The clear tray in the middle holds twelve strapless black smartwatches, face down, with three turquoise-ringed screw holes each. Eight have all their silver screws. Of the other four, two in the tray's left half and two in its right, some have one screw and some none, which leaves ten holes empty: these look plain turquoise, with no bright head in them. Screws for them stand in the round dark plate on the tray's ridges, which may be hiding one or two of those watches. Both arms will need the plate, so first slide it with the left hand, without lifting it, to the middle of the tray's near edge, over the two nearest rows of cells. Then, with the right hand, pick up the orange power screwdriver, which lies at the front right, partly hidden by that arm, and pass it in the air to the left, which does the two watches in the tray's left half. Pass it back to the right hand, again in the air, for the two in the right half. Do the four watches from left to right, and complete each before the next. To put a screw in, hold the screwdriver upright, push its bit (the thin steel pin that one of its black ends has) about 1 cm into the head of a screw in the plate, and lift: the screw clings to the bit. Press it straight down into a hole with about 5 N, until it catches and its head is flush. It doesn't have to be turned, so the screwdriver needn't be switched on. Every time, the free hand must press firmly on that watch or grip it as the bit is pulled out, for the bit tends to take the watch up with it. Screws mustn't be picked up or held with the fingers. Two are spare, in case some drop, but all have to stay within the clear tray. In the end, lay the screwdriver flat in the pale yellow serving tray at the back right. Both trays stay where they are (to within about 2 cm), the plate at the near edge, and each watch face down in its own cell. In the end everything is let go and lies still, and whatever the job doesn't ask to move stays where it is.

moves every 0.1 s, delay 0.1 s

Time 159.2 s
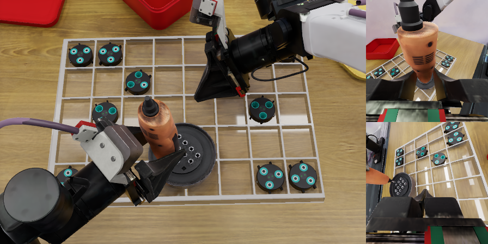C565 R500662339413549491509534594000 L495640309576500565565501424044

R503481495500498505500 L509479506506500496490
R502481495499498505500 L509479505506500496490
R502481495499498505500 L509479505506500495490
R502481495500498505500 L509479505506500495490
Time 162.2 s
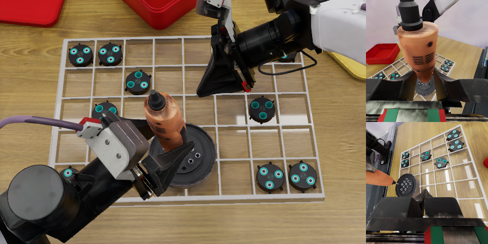C565 R501657338411545489505534594000 L498635310576495565565502424044

L502519501496500504490
L502521501495500505490
L501520501495500505490
L501518500496500504490
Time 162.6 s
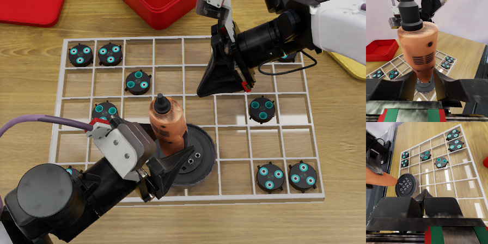C565 R501657338411545489505534594000 L498640310576500565565502424044

L499523499495500505490
L498528498493500507490
L495530496493500508490
L492536494491500509490
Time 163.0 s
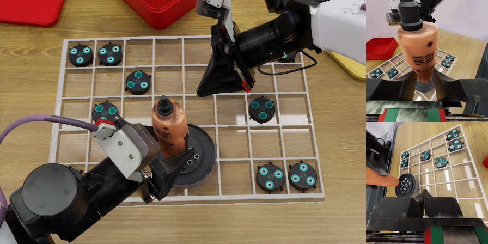C565 R501657338411545489505534594000 L498642310576502565565502424044

L492535494492500509490
L492535494492500509490
L495526496493500507490
L497518498495500505490
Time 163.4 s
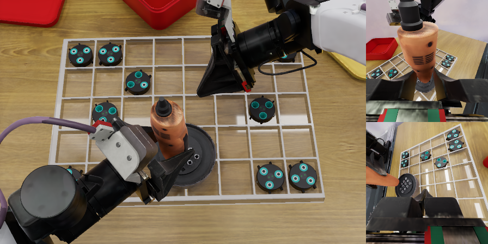C565 R501657338411545489505534594000 L498642310576501565565502424044

L499510499497500503490
L501502501498500501490
L501497501499500500490
L501492501500500498490
L500486500501500497490
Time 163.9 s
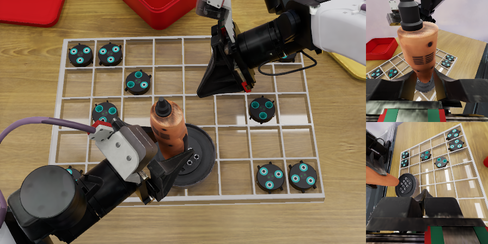C565 R501657338411545489505534594000 L498642310576501565565502424044

L500481500503500495490
L500471499505501493490
L501464497507502491490
R496496508502503502500 L490466505509500492490
